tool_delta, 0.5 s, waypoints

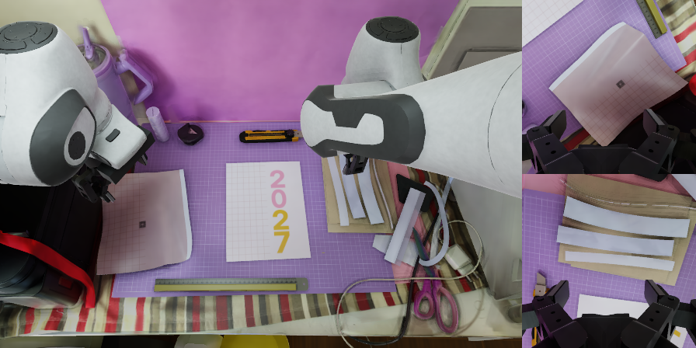R 181 637 395, 1 100 2, 19 2 -98, 85. L -252 581 301, 0 100 0, -52 0 -86, 85. Camera 757, 1 88 47, 100 -1 0

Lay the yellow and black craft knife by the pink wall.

R513528492498498495500 L500500500500500500501
